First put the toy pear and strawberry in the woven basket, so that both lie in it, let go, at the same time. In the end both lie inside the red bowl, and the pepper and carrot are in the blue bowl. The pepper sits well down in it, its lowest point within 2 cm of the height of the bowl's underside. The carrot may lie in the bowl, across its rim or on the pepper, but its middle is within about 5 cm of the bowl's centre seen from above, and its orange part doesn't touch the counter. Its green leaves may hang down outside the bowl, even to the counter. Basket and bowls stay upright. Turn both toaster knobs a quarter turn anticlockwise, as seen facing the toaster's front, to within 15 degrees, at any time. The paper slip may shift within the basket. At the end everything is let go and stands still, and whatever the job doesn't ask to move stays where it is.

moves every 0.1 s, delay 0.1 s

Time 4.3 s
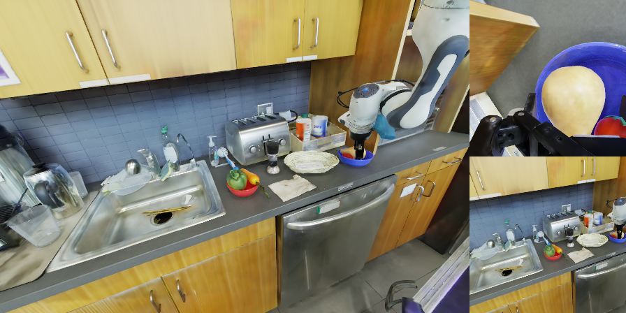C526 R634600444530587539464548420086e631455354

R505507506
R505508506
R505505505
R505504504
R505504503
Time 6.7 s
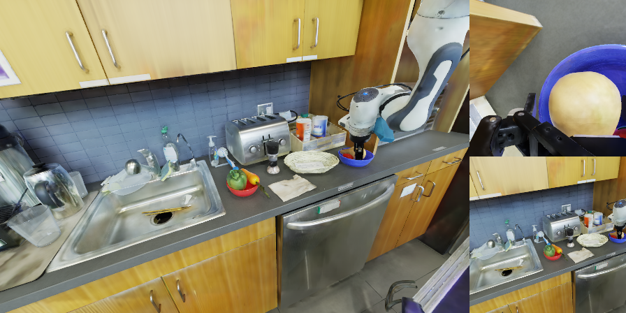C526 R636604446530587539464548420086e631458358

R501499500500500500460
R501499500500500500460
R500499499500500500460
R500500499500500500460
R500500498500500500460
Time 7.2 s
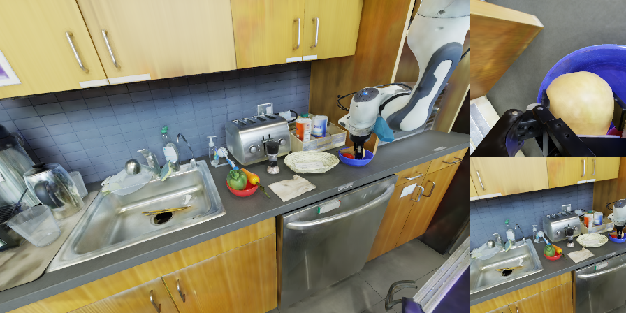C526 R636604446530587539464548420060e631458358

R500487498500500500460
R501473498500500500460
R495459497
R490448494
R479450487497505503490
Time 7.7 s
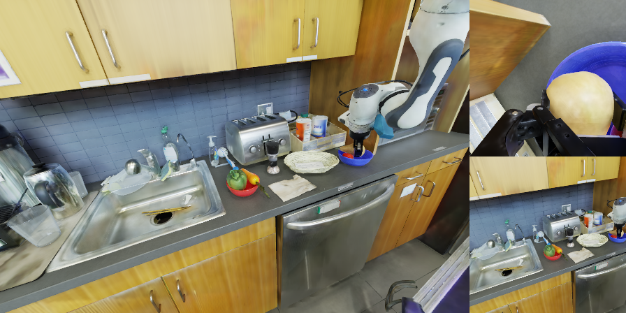C526 R635599448529587540463549421060e631456355

R470457481494511506490
R464469476492514507490
R461477475491514508490
R460484474491514508490
R461488476491514509490
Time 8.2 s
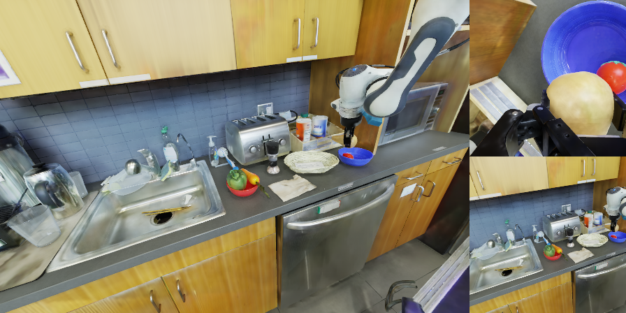C526 R622587445526591531446541427060e629449346

R461491477491515509490
R461492478491515509490
R460493481491514509490
R458495482491514509490
R457498483491514509490
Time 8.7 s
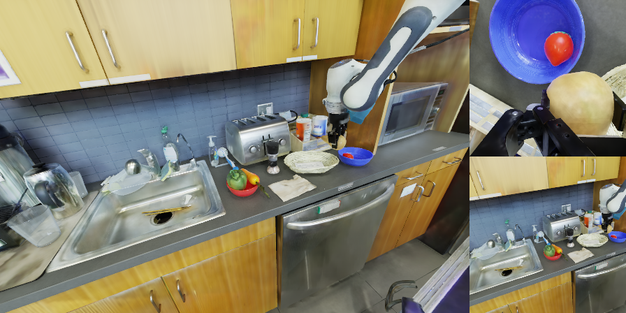C526 R605585439519596518427526437060e627448344

R456501484491515509490
R455506485491517510490
R454512486490518510490
R458521487491516509490
R464527489492512507490
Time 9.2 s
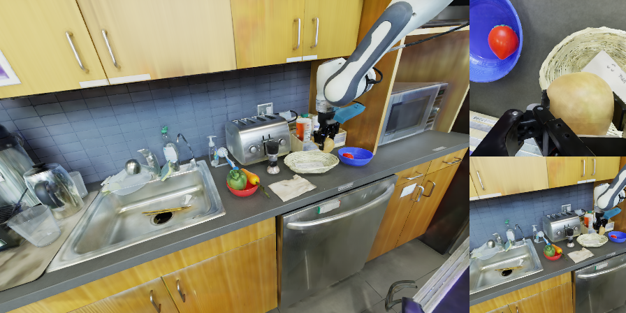C526 R590586434509599508414512451060e624449345

R473525492494508505490
R481525495495505504490
R486522498497503503490
R489520499498502503490
R491516499
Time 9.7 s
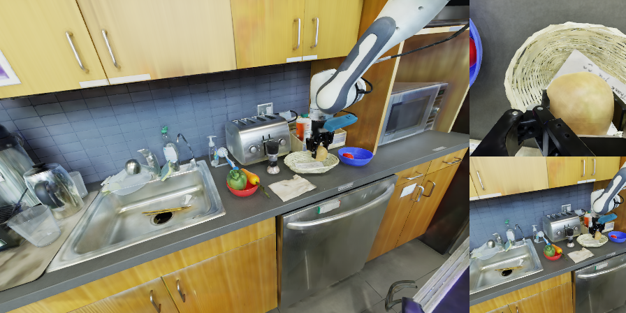C526 R583594431505600502410506458060e623453351

R492514499
R494512500
R495511501
R496511501
R497511501
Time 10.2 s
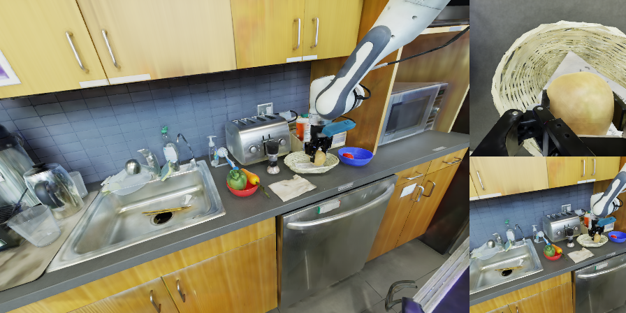C526 R582599431504600501409504459060e622456354

R497510501
R498508501
R498506501
R498503502
R498502501
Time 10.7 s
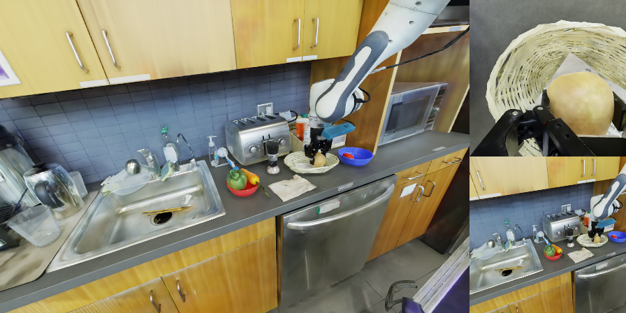C526 R582602431503600501409503459060e622457356

R498502501
R498502501
R498502501
R498501501
hold
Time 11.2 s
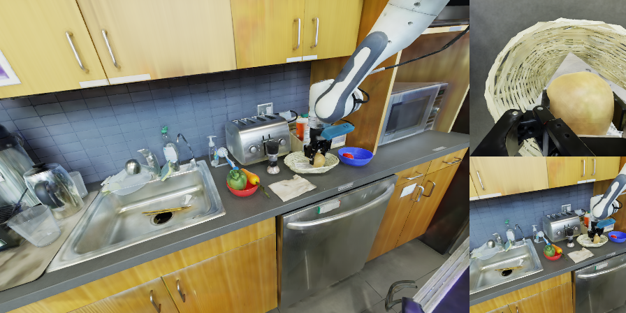C526 R582602431504600501409504459060e622457356

hold
hold
hold
hold
hold
R501500499500500499518
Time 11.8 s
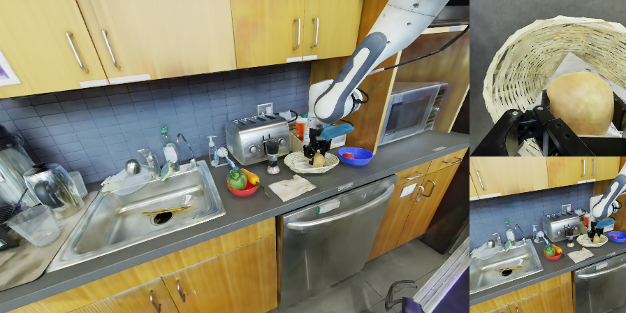C526 R581602431503600501409504459060e622458356

R501499499500500499518
R501499499500500500518
R501499499500500500512
R500486499
R500472499
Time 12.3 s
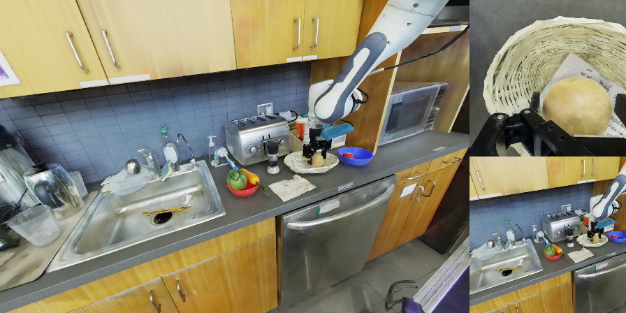C526 R581602431504600501409504459078e622457356

R505458500
R510448499
R514454497498507500500
R517464495497513501500
R517477494496519501500
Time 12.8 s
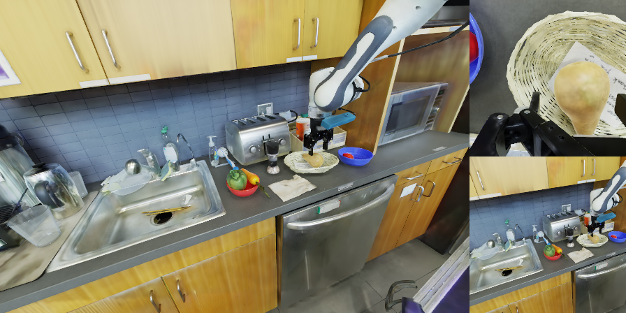C526 R584591434505600502407506463079e623453351

R516486494495523501500
R516491495495526501500
R516491497496527501500
R517491499496528501500
R518491499496528501500
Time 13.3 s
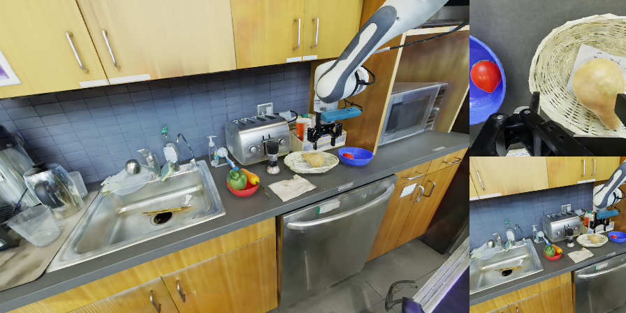C526 R590587435506600497401505491079e624451349

R519491500496528501478
R519492500496528501478
R519493500496528501481
R519493500496528501492
R519494500495528501500
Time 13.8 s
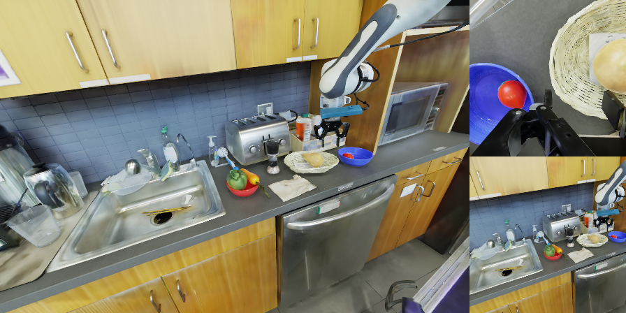C526 R598586436505600493404507526056e626451349

R519494501495528502500
R519495501496528502500
R518496502496528502500
R518497502496528502500
R517497502495528502500
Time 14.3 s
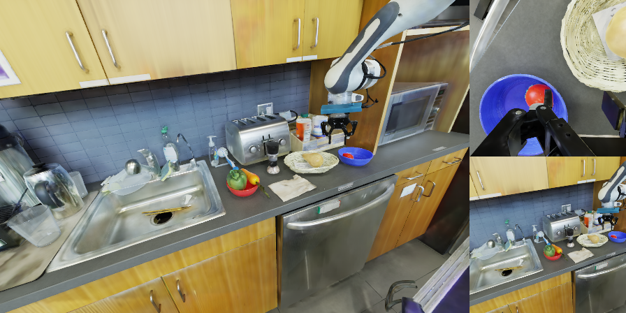C526 R607584438503599489418509557056e627451350

R517497503495528502500
R517498503495528502500
R516498504496528502500
R516499504496528502500
R516499504496528502500
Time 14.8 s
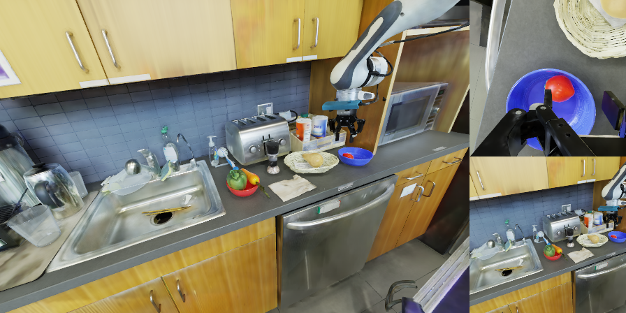C526 R615583440499599486443511582056e629452350

R514499503496526503500
R510499502496520503500
R507499502497517503500
R505499501497515503500
R504499501497515503500
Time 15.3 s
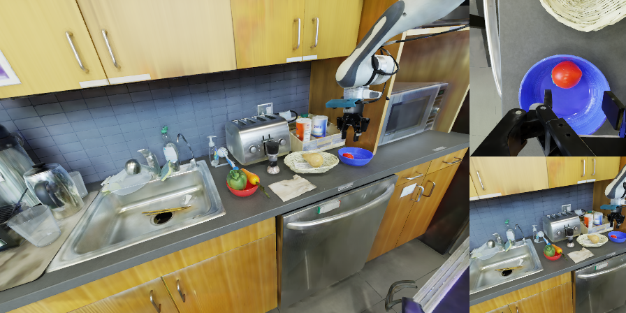C526 R621583442496599484468513594056e631453351

R504499501497514503500
R505499501497514503500
R505499501497513503500
R503499501497510504500
R500499500498507504500
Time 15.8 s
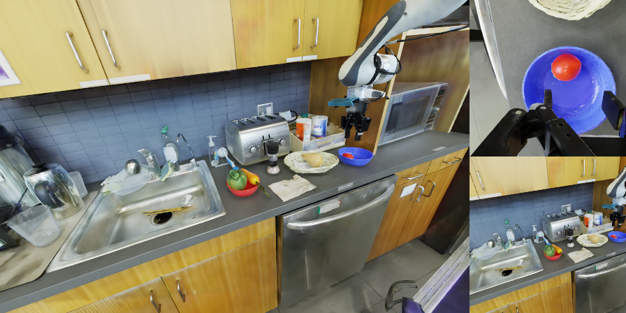C526 R625582443494599484483515597056e631453352

R497500500498504504500
R496500499498503503500
R495500499498502503500
R495500499498502503500
R496500499499501503500
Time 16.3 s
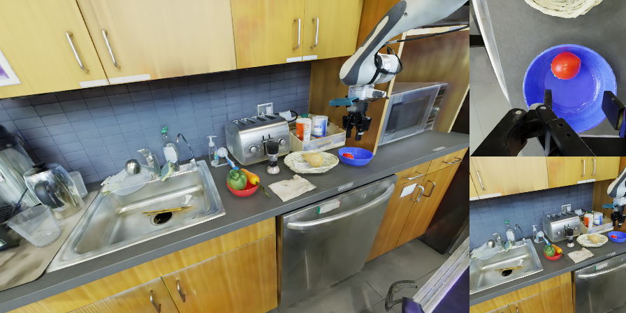C526 R625582443492598483487516598056e632453352

R498500500
hold
hold
hold
hold
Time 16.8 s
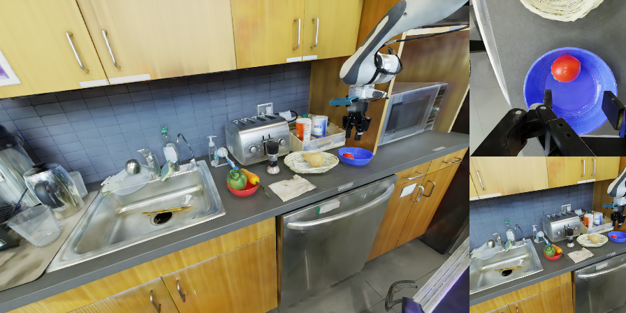C526 R625582443490598482489516598056e632454353

hold
hold
hold
hold
hold
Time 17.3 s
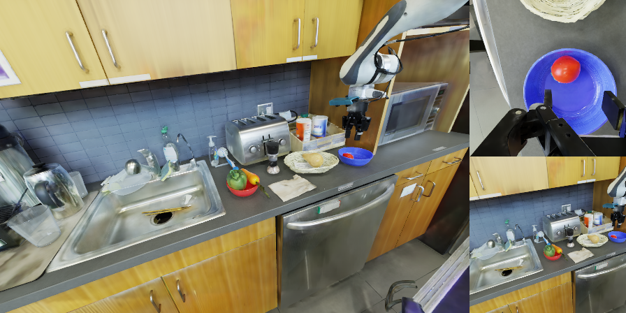C526 R624582443490598482487516598056e632454353

hold
hold
R500504497504495501500
R499508494508490502500
R499516491511487503500
R499521487512486503500
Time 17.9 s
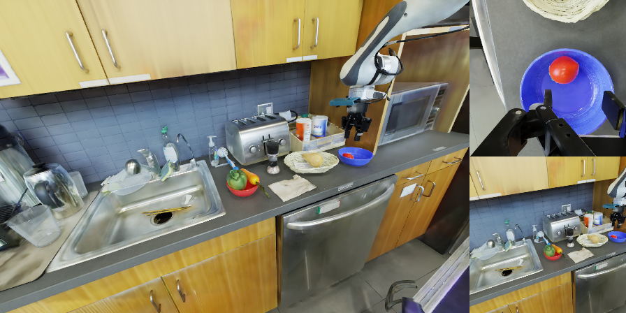C526 R624584443489598485481513597056e633454353

R498526485509490502500
R498528485506495501500
R498520489504498500500
R497521494503499500500
R497521497
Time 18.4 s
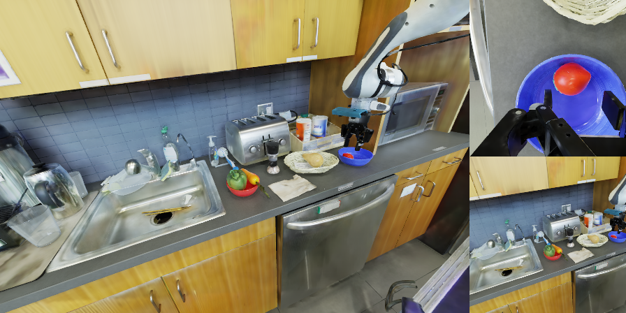C526 R623593439487599491471505596056e633454353

R498518498
R499519498
R499517499
R499516499
R499514499
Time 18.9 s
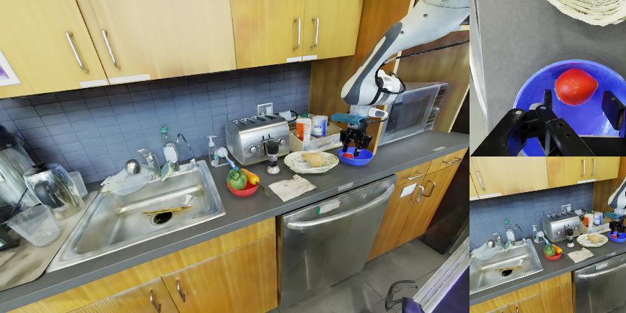C526 R622600439487599491471505596056e633457356

R499511499
R499510499
R499510500
R499510500
R500509500
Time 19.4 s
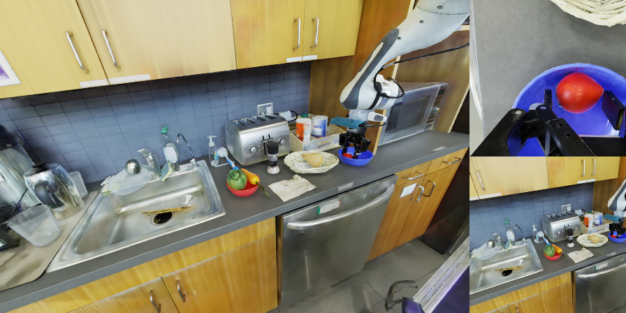C526 R622604438487599491471505596056e633458358

R500506500
R500503500
hold
hold
hold
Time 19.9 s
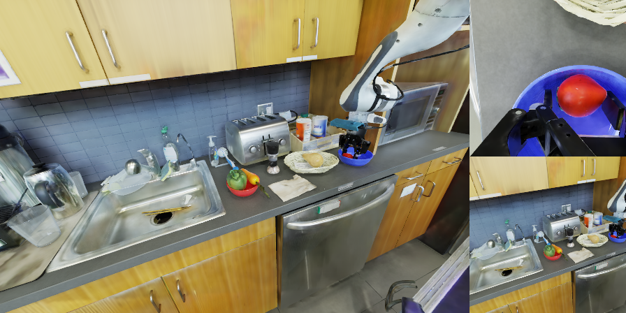C526 R622605438487599491471505596056e633459359

hold
hold
hold
hold
hold
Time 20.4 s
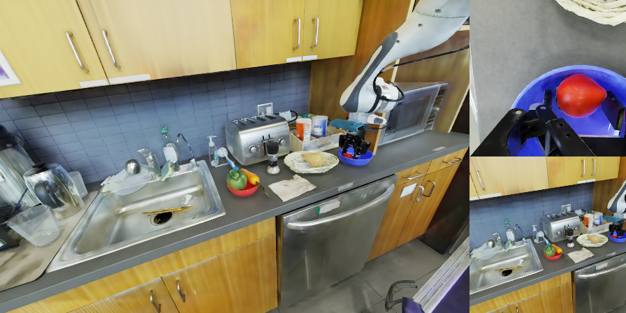C526 R622606438487599493471503596056e633459359

hold
hold
R500498500500500500460
R500498500500500500460
R500498500500500500460
R500498500500500500460
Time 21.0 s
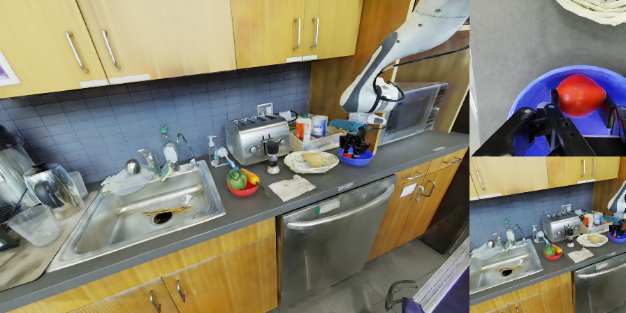C526 R622606438487599493471503596043e633459359

R500499499500500500460
R500499499500500500460
R500485499500500500460
R500472499
R494459497
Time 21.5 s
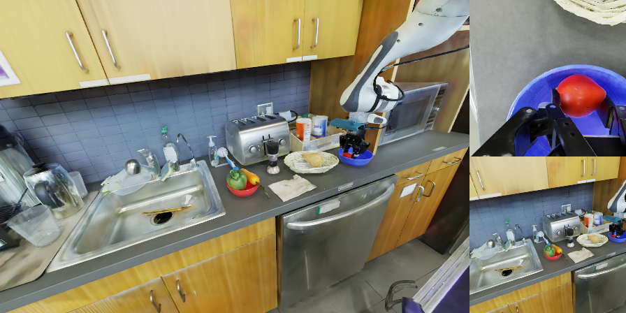C526 R622604439487599494471502596042e633458358

R488451493
R478454489501500499490
R469461486504501499490
R461472482505502498490
R456479481506503498490
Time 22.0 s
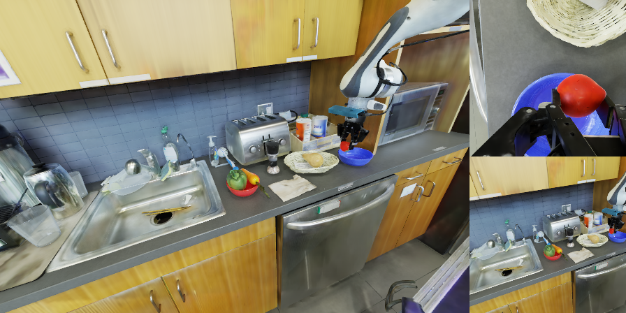C526 R616589438487599497469499595042e631451349

R457483483506503498490
R458484485507503498490
R459484487507503499490
R461484488507503498490
R460485489508503498490
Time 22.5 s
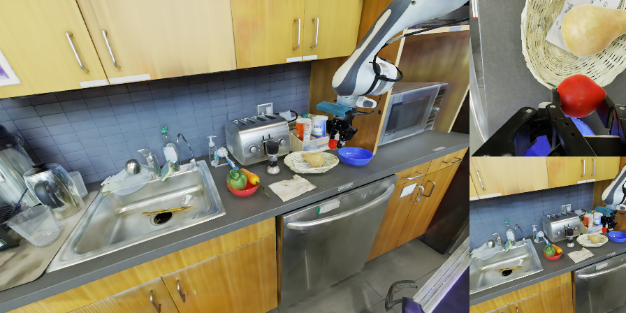C526 R598583433487599505469491594042e627446340

R458485490509503498490
R458485490509503498490
R457487492509502498490
R456488495509502498490
R457489497509502498490
